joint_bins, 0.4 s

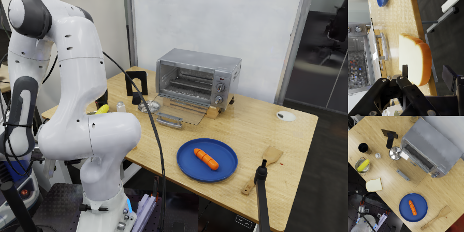R joints 20 30 46 -147 -63 88 89, 243 146 43, 50 -78 -38, -21 32 -92, 56. Camera -505 -272 736, 82 9 -56, 11 -99 0

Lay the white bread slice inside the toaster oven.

130 132 125 130 127 127 130 159
